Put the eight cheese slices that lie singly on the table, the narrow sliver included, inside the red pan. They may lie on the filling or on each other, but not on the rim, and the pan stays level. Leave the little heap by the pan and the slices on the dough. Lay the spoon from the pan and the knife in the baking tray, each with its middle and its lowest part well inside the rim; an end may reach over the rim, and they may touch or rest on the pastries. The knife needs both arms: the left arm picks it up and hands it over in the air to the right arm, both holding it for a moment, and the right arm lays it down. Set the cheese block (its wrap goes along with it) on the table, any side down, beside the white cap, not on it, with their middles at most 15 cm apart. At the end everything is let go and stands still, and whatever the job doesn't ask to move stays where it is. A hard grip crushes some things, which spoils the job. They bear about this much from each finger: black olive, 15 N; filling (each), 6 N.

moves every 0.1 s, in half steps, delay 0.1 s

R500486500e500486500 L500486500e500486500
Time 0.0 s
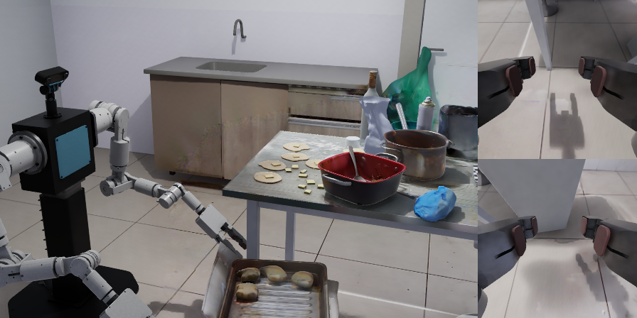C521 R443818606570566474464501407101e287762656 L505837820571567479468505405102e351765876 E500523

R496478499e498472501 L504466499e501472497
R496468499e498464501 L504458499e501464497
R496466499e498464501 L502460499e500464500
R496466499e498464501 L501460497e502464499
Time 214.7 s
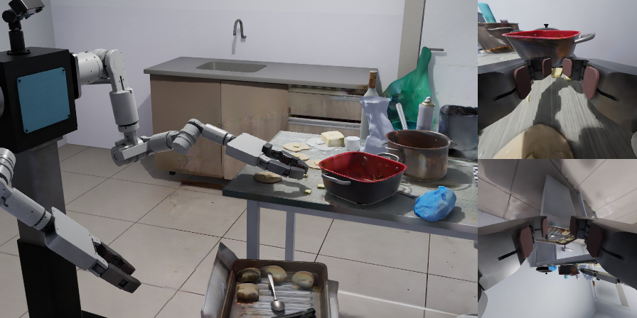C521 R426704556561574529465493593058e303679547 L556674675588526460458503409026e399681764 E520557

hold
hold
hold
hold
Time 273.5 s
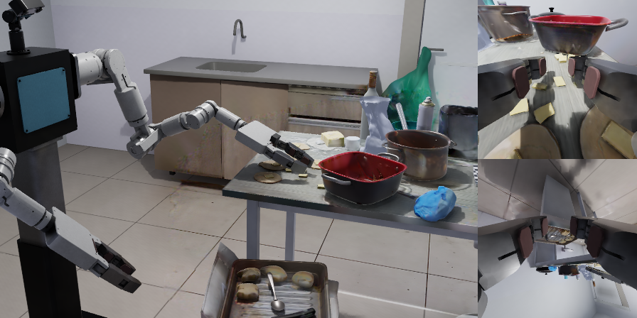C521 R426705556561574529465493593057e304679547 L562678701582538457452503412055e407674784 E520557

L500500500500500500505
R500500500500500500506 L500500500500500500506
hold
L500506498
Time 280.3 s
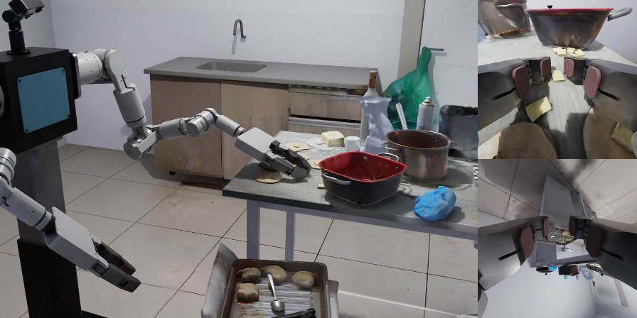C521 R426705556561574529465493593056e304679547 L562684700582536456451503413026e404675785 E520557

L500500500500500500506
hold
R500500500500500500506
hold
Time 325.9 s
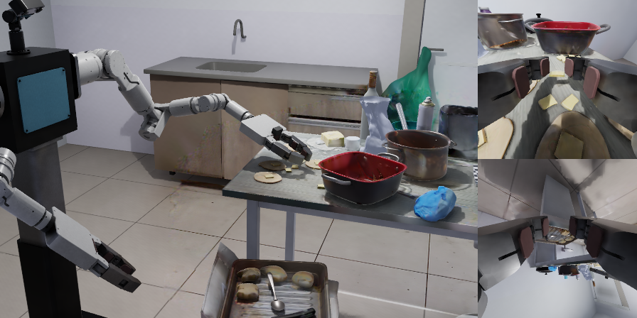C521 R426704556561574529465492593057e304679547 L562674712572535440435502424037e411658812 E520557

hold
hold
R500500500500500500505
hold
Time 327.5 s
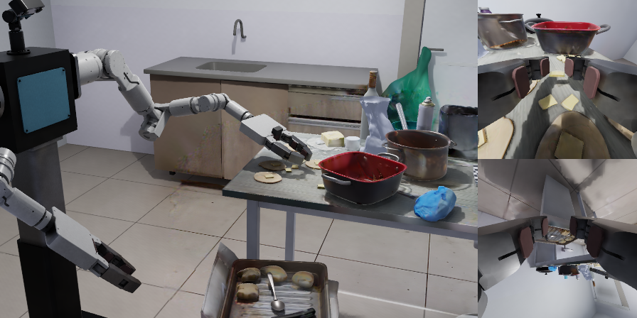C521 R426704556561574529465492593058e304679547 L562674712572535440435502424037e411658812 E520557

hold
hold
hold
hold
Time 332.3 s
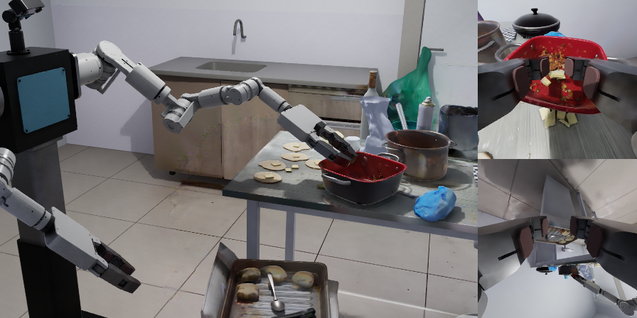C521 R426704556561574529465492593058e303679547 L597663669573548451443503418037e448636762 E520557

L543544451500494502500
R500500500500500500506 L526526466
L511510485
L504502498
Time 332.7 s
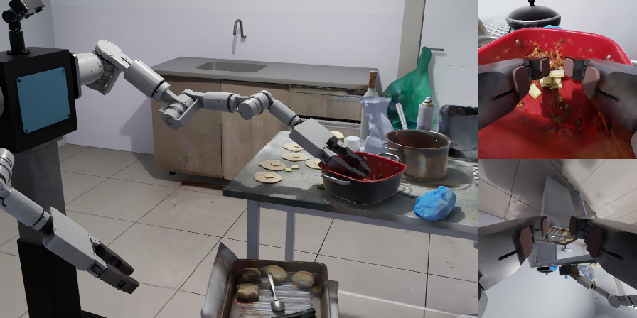C521 R425704555561574529465492594055e303679547 L605671659574548454446503416037e450629748 E520557

R500502500500500500506
hold
hold
R500500500500500500505
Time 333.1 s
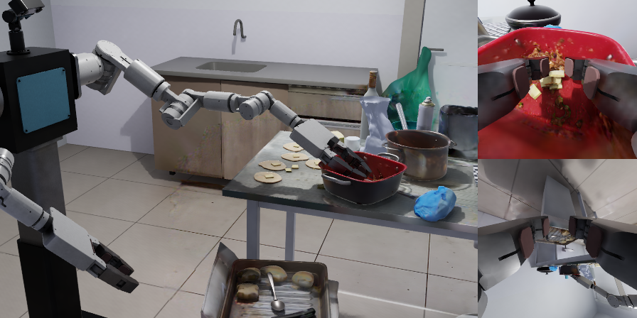C521 R425704555561574529465492594055e303679547 L605671659574548454446503416037e451628747 E520557

hold
hold
hold
hold
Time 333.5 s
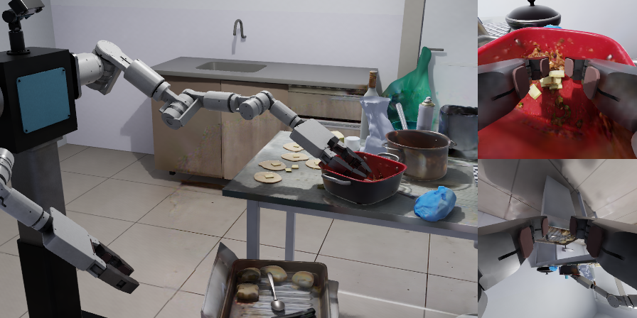C521 R425704555561574529465492594058e303679547 L605671659574548454446503416037e451628747 E520557

hold
hold
hold
hold
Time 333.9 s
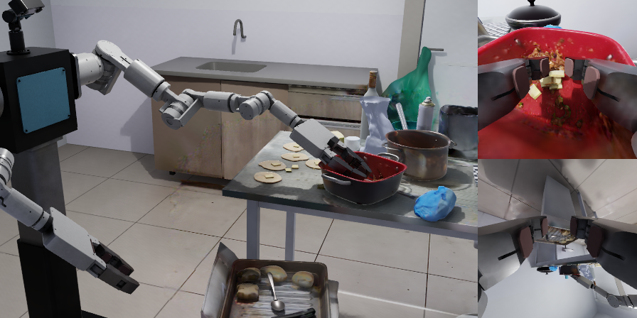C521 R425704555561574529465492594059e303679547 L605671659574548454446503416037e451628747 E520557

hold
hold
hold
hold
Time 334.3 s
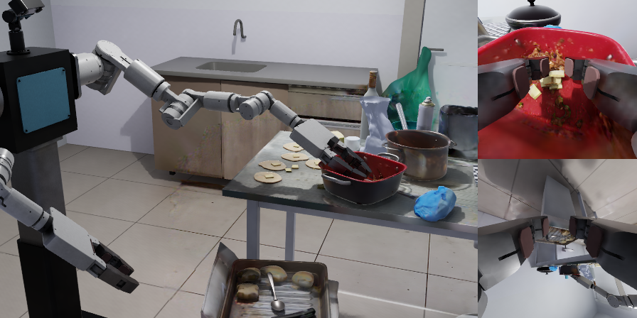C521 R425704555561574529465492594054e303679547 L605671659574548454446503416037e451628747 E520557

R500500500500500500505
hold
hold
R500500500500500500506
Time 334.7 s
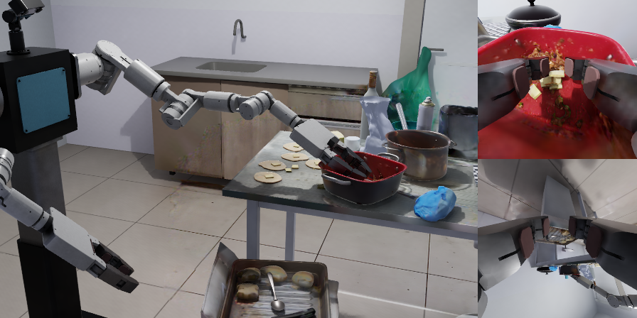C521 R425704555561574529465492594055e303679547 L605671659574548454446503416037e451628747 E520557

hold
hold
R500502500500500500506
hold
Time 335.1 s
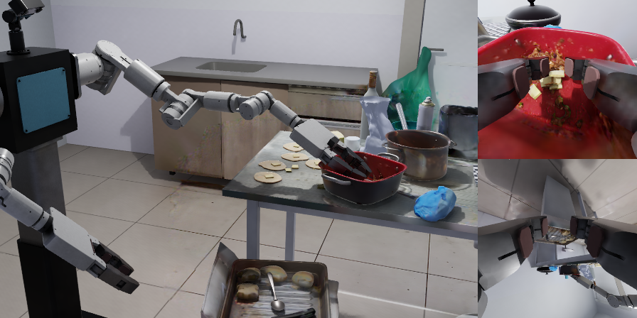C521 R425704555561574528465492594058e303679547 L605671659574548454446503416037e451628747 E520557

hold
R500500500500500500505
hold
hold
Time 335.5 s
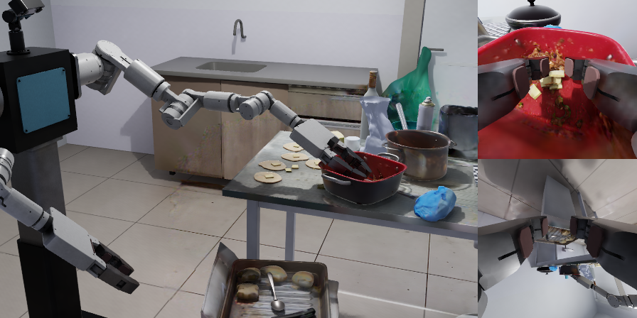C521 R425704555561574528465493594055e303679547 L605671659574548454446503416037e451628747 E520557

hold
hold
hold
hold
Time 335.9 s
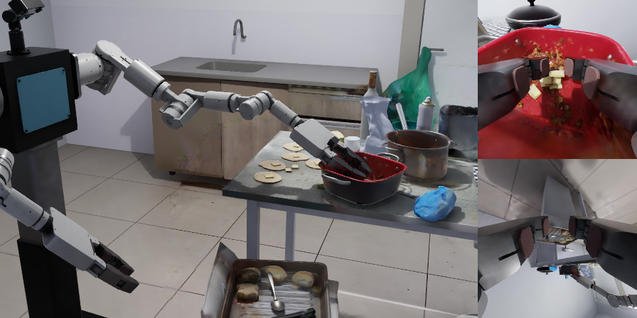C521 R425704555561574528465493594054e303679547 L605671659574548454446503416037e451628747 E520557

hold
hold
hold
R500500500500500500505
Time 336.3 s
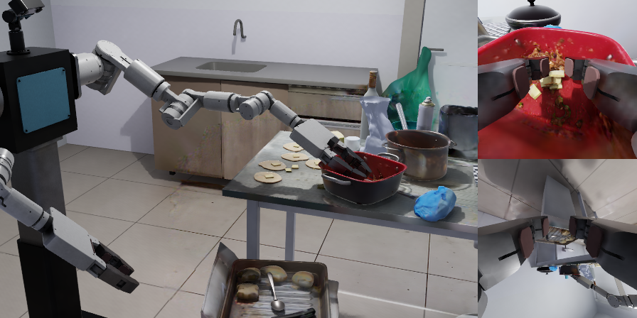C521 R425704555561574528465493594056e303679547 L605671659574548454446503416037e451628747 E520557

hold
hold
R500500500500500500505
hold
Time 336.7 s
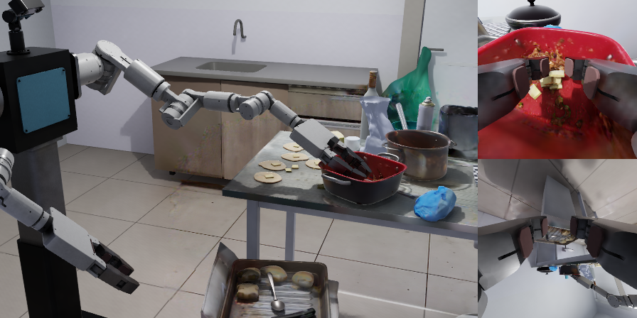C521 R425704555561574528465493594058e303679547 L605671659574548454446503416037e451628747 E520557

hold
R500500500500500500506
hold
hold
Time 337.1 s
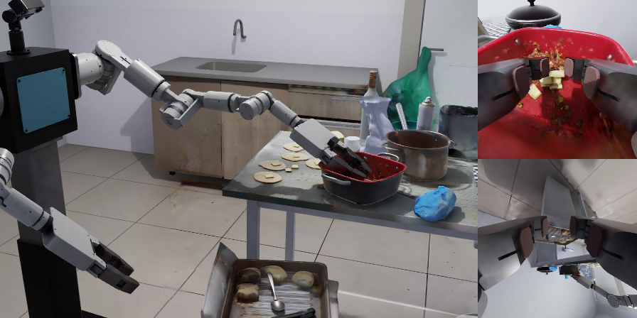C521 R425704555561574528465493594055e303679547 L605671659574548454446503416037e451628747 E520557

R500500500500500500505
hold
hold
R500500500500500500505
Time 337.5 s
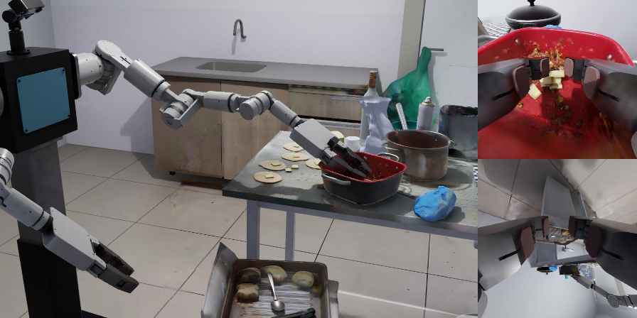C521 R425704555561574528465493594054e303679547 L605671659574548454446503416037e451628747 E520557

hold
hold
hold
hold
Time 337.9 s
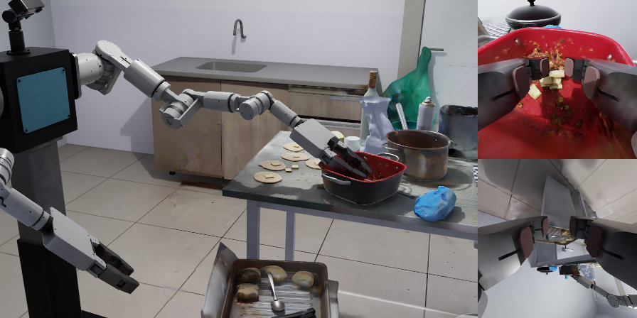C521 R425704555561574528465493594057e303679547 L605671659574548454446503416037e451628747 E520557

hold
hold
hold
hold
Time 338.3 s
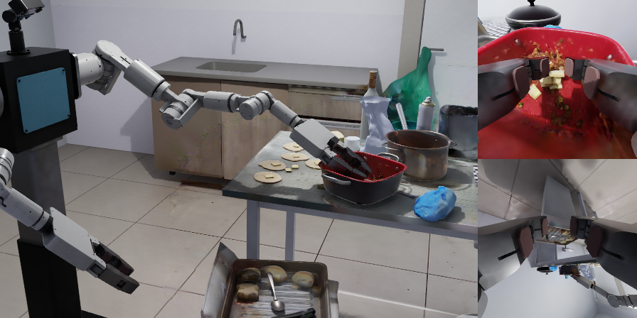C521 R425704555561574528465493594057e303679547 L605671659574548454446503416037e451628747 E520557

hold
R500500500500500500505
hold
hold
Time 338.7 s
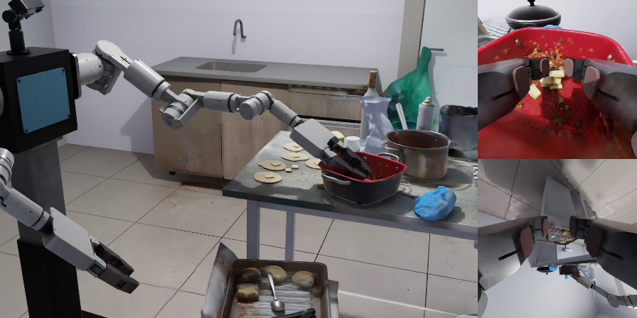C521 R425704555561574528465493594054e303679547 L605671659574548454446503416037e451628747 E520557

R500500500500500500506
hold
hold
R500502500500500500506
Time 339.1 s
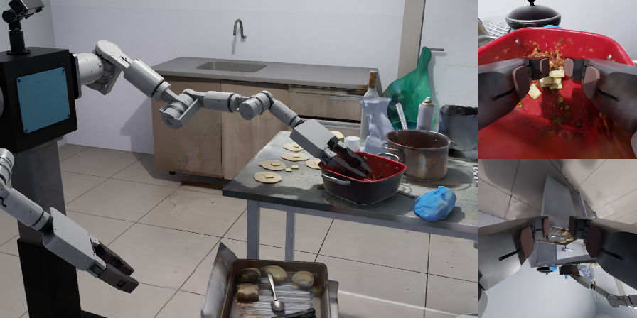C521 R425704555561574528465493594055e303679547 L605671659574548454446503416037e451628747 E520557

hold
hold
R500500500500500500505
hold
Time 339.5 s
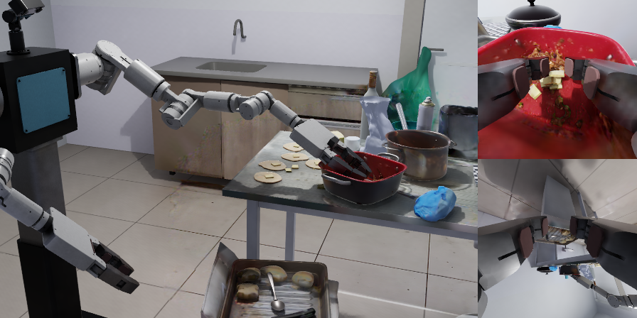C521 R425704555561574528465493594058e303679547 L605671659574548454446503416037e451628747 E520557

hold
L498502498500500502516
L500500500500500502516
hold
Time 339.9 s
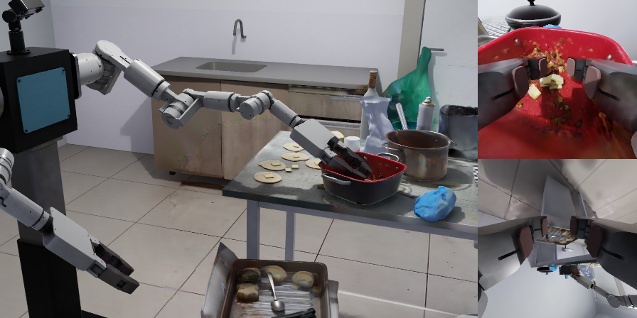C521 R425704555561574528465493594056e303679547 L605671658574549454446502416046e451628747 E520557

L500500500500500500507
hold
hold
L500500500500500500508
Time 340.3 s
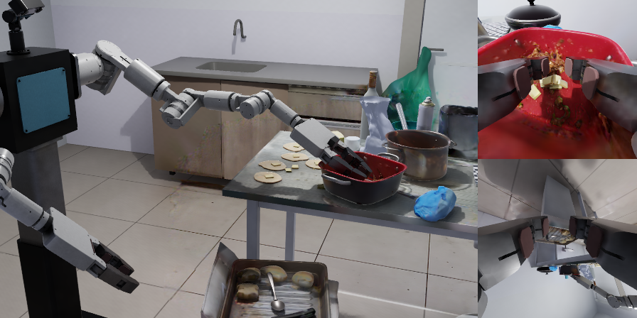C521 R425704555561574528465493594054e303679547 L605671658574549454446502416048e451628747 E520557

R500500500500500500505
hold
L500502500500500500505
R500500500500500500506 L500500500500500500506
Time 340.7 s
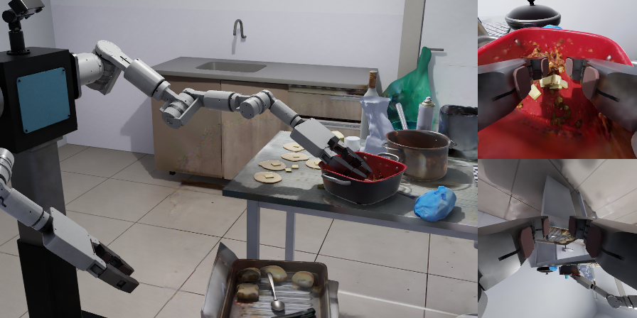C521 R425704555561574528465493594055e303679547 L605671658574549454446502416049e451628747 E520557

hold
hold
R500500500500500500505 L500500500500500500508
hold
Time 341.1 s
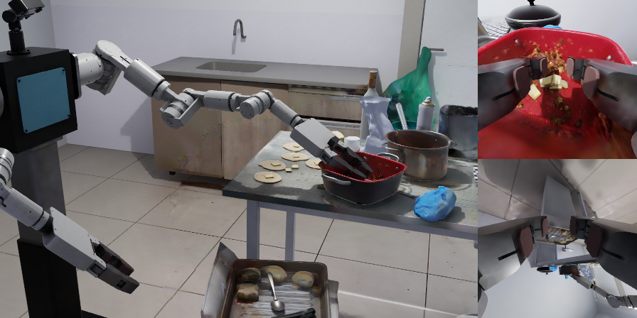C521 R425704555561574528465493594058e303679547 L605671658574549454446502416052e451628747 E520557

hold
L500500500500500500508
hold
hold
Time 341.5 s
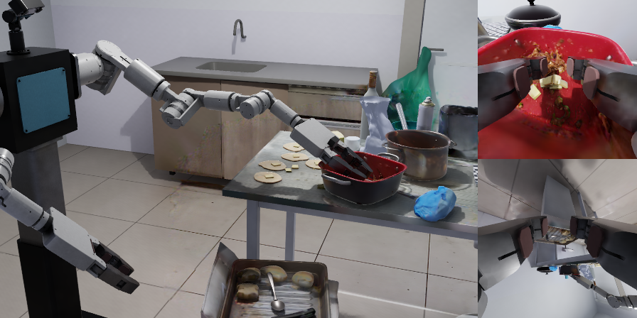C521 R425704555561574528465493594056e303679547 L605671658574549454446502416049e451628747 E520557

hold
L500502500500500500506
hold
hold
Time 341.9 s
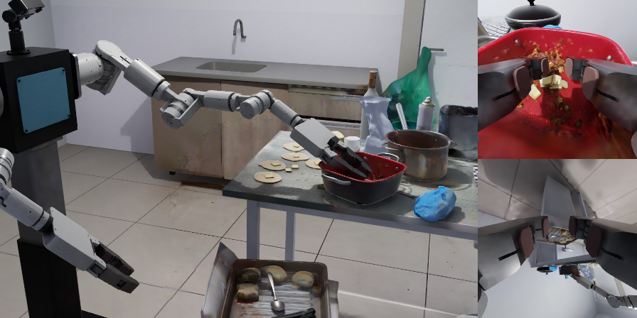C521 R425704555561574528465493594054e303679547 L605671658574549454446502416046e451628747 E520557

L500500500500500500508
hold
hold
L500500500500500500508
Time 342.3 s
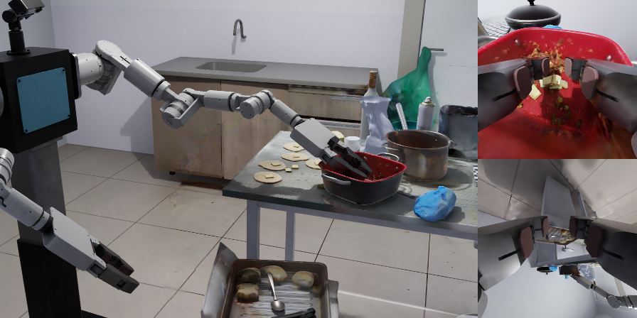C521 R425704555561574528465493594057e303679547 L605671658574549454446502416047e451628747 E520557

hold
hold
R500502500500500500506 L500500500500500500505
hold
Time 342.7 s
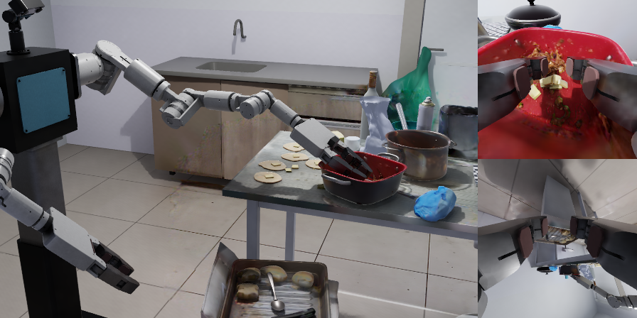C521 R425704555561574528465493594057e303679547 L605671658574549454446502416051e451628747 E520557

hold
R500500500500500500505
L500500500500500500508
hold
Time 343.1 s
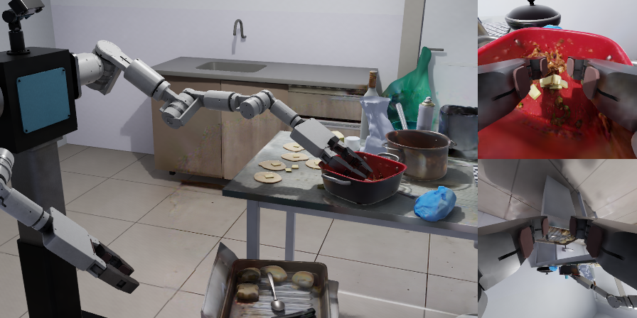C521 R425704555561574528465493594054e303679547 L605671658574549454446502416051e451628747 E520557

R500500500500500500506
L500500500500500500508
hold
R500500500500500500506
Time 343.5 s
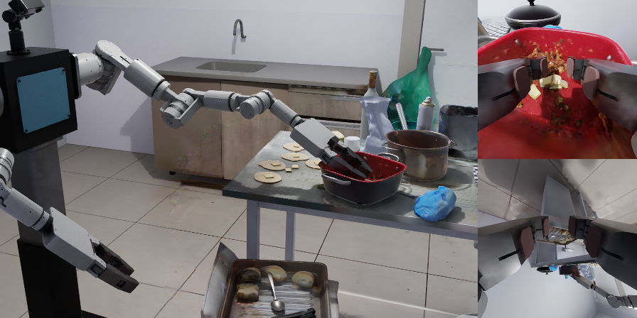C521 R425704555561574528465493594055e303679547 L605671658574549454446502416048e451628747 E520557

L500502498500500500505
L500500500
R500500500500500500505
L491494509500494500500
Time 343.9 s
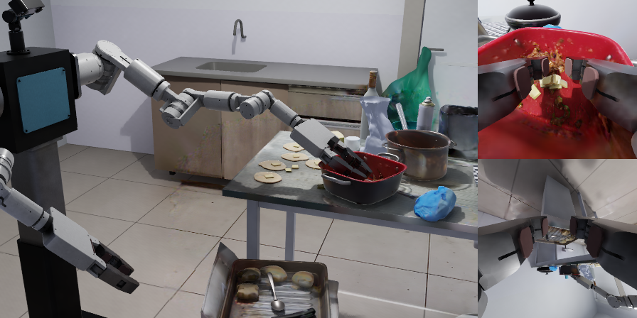C521 R425704555561574528465493594058e303679547 L605671658574549454446502416045e450629747 E520557

L481484517500488498507
L458470535500478496500
L441458548500470498500
L428448557500462496509
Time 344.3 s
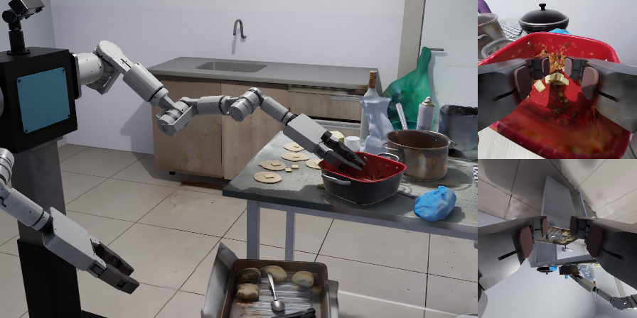C521 R425704555561574529465493594056e303679547 L599666664580548464457503410048e446638747 E520557

L420438563498458494500
L414446564498458496500
L416452570498460496507
L421484579498468494506
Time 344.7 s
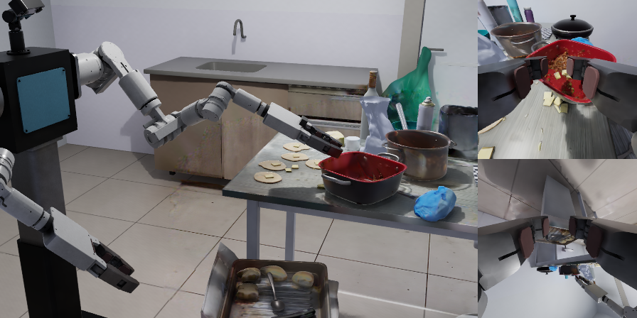C521 R425704555561574529465493593054e303679547 L583653680589545491488504401051e436650740 E520557

L428516591499476492500
L438552596502484494507
L446566596500490494510
R500500500500500500506 L450576598500492494500
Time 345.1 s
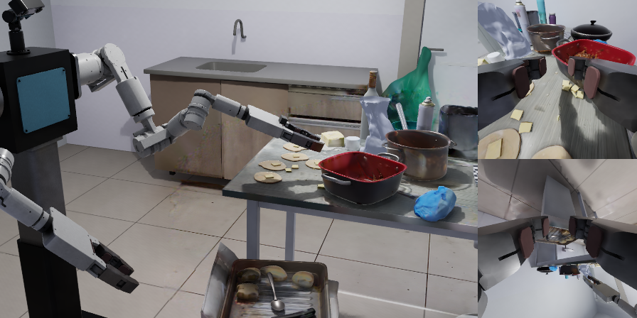C521 R425704555561574528465493594056e303679547 L569656698592539505504503400055e425663743 E520557

L451576600501492492507
L454578589501494492512
R500500500500500500505 L459580581502496494500
L472560556
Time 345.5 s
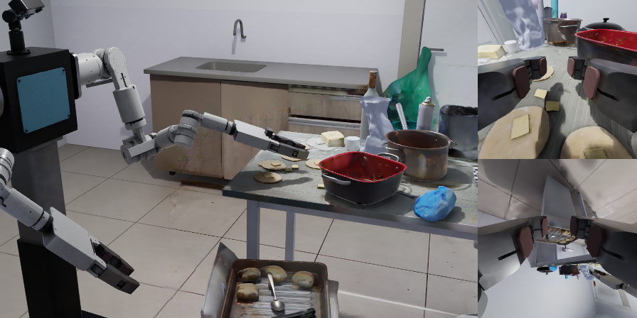C521 R425704555561574528465493594058e303679547 L560671716594534509509502400056e409676759 E520557

L482542535502500498506
R500500500500500500506 L493518514
L496508506
L498500500500500500508
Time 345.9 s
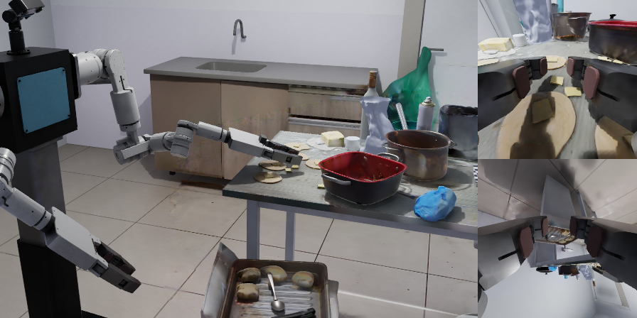C521 R426704556561574529465493593055e304679547 L556678725594532510510503401058e401680767 E520557

R500500500500500500505
hold
L500500502500500500508
hold
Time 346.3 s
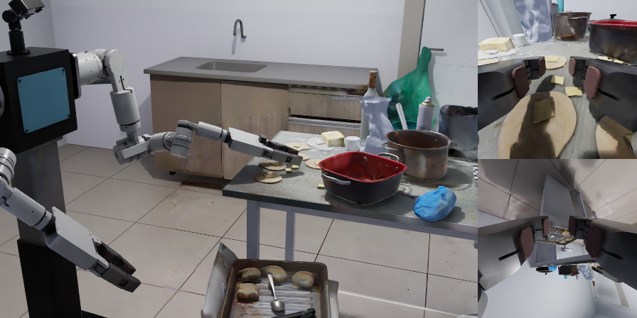C521 R426704556561574529465493593055e304679547 L556678725594532510510503401061e401680767 E520557

hold
L500500500500500500507
hold
hold
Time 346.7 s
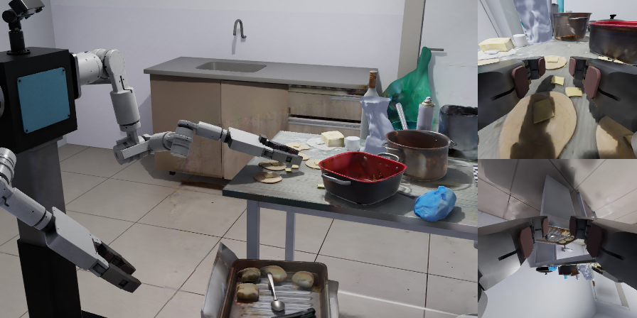C521 R426704556561574529465493593057e304679547 L556678725594532510510503401058e401680767 E520557

hold
L500500500500500500505
R500500500500500500505
hold
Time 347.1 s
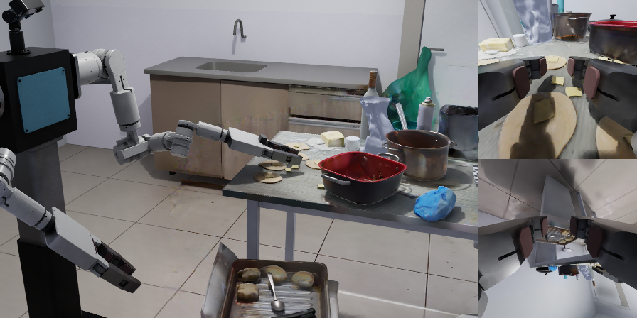C521 R426704556561574529465493593057e304679547 L556678725594532510510503401055e401680767 E520557

L500500500500500500508
R500500500500500500505
hold
L500500500500500500508
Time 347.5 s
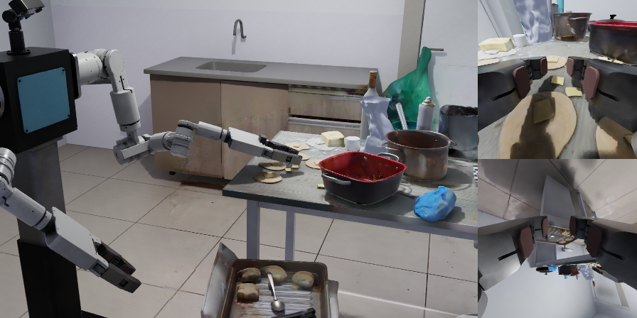C521 R426704556561574529465493593054e304679547 L556678725594532510510503401058e401680767 E520557

R500500500500500500506
R500500500
L500500500500500500506
R502500500500500500506
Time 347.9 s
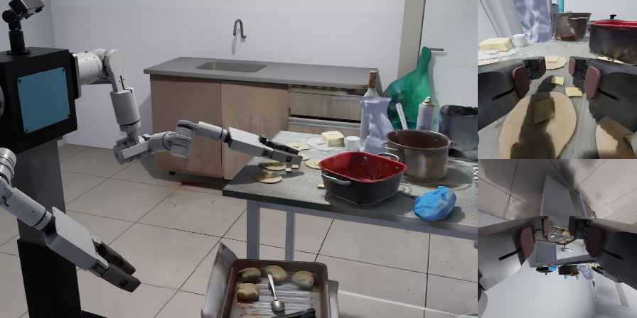C521 R426704556561574529465492593055e304679547 L556678725594532510510503401061e401680767 E520557

hold
hold
L500500500500500500506
hold
